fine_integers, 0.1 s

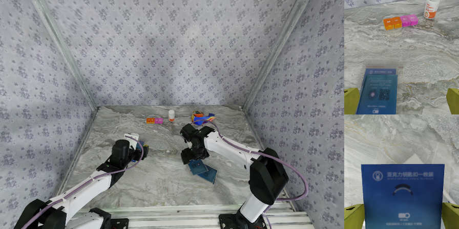R 272 -111 88, 9 2 -100, 29 -96 1, 75. L 341 184 126, 83 -25 -51, -29 -96 0, 82. Camera -76 25 811, 68 -3 -73, -3 -100 1
27196,-11052,8818,-31034,-4565,-1495,7463,34070,18384,12577,25803,-3808,14798,8246

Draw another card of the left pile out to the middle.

25673,-14100,9272,-28343,-11845,-2473,6410,32316,23823,6287,27852,-4431,11287,9300
